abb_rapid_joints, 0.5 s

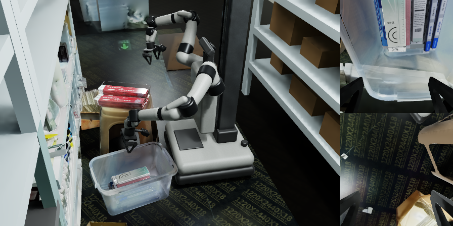R joints -27 132 -28 -105 4 -77 -55, 272 -448 538, -13 12 -98, 66 75 1, 89. L joints -65 47 -71 -89 -46 -38 -55, 511 173 330, 17 3 -98, -16 99 0, 80. Torso joints 68. Base. Camera 543 1633 1542, -15 -81 -56, -98 18 0
T_ROB_R: MoveAbsJ [-26.6,132.4,-27.9,-104.7,3.9,-77.1,-55.1], vmax, fine, tool0;
T_ROB_R: g_MoveTo 89.3;
T_ROB_L: MoveAbsJ [-64.6,46.9,-70.6,-89.3,-46.2,-38.0,-54.8], vmax, fine, tool0;
T_ROB_L: g_MoveTo 80.4;
Set_torso [68.5];
Set_base [0.0,0.0,0.0];

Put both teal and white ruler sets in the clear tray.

T_ROB_R: g_MoveTo 89.1;
T_ROB_L: MoveAbsJ [-48.9,39.2,-70.3,-79.7,-61.5,-29.2,-47.4], vmax, fine, tool0;
T_ROB_L: g_MoveTo 80.6;
Set_base [0.0,0.1,0.0];
